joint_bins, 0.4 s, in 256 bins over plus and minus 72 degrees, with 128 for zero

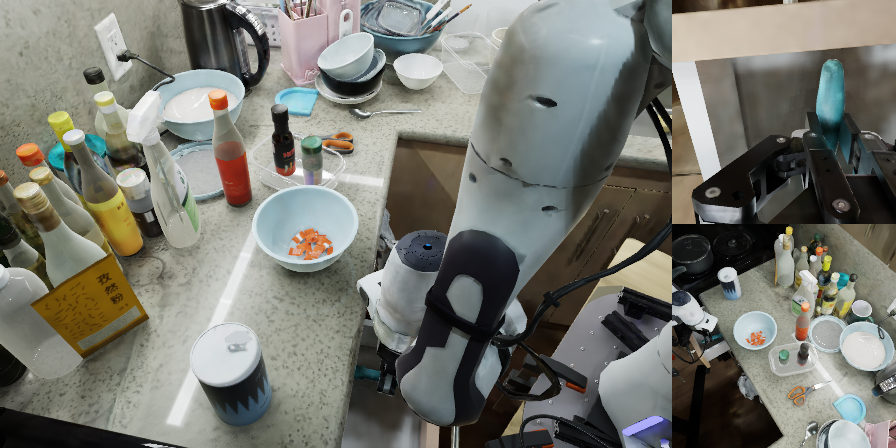R joints 28 27 8 -155 32 185 -21, 328 185 -86, 2 3 -100, -42 91 1, 20. Camera 178 492 666, 44 -50 -74, -75 -66 0

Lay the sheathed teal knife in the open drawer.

127 130 129 129 128 129 128 0
